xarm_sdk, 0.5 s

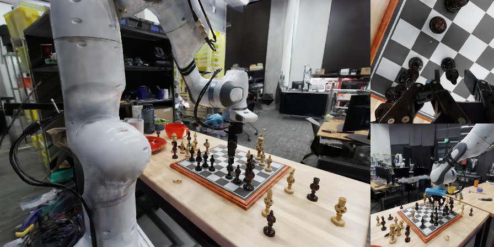R 476 -4 71, -2 -1 -100, 86 51 -2, 39. Camera -109 -381 387, 65 72 -24, 75 -67 0
arm.set_servo_cartesian([476.2, -3.8, 70.8, -179.1, -0.2, 120.9])
arm.set_gripper_position(400)

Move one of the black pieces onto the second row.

arm.set_servo_cartesian([474.9, -2.9, 65.9, -180.0, 0.3, 120.9])
arm.set_gripper_position(266)
